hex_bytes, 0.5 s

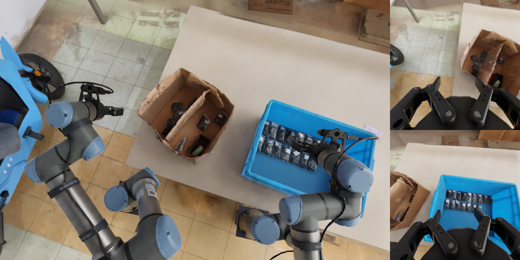R 442 822 189, 9 86 50, 98 0 -18, 87. L -365 845 352, 12 89 45, 98 -4 -20, 88. Camera 1248, -1 96 29, 100 1 0

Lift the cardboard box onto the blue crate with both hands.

7B850E8A882972C8760009FF8F399578884287B000
